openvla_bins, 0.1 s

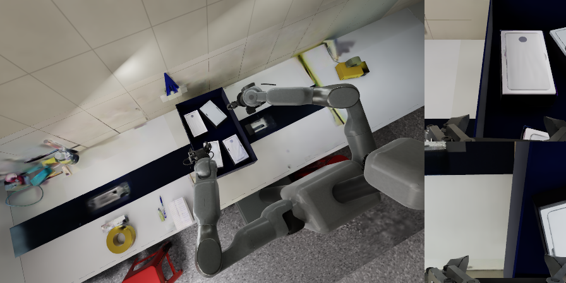R 138 -229 1203, -16 -6 99, -89 44 -12, 89. L -83 22 1135, -22 -37 90, 92 -39 6, 89. Camera 1400, 0 -27 -96

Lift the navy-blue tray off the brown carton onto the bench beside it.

128 128 128 128 128 128 255 126 130 127 126 126 126 255
